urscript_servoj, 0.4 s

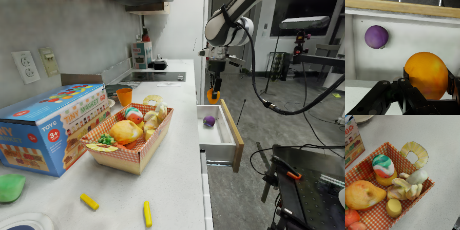R joints -24 16 -11 -117 9 131 -63, 487 -321 259, 0 7 -100, -38 92 6, 49. Camera 375 451 546, 34 -82 -46, -93 -38 -2
servoj([-0.4157, 0.2732, -0.1949, -2.0367, 0.1524, 2.2801, -1.0918])
rq_move(112)

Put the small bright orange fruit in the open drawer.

servoj([-0.4492, 0.5517, -0.1464, -2.0215, 0.2468, 2.5333, -1.1765])
rq_move(229)
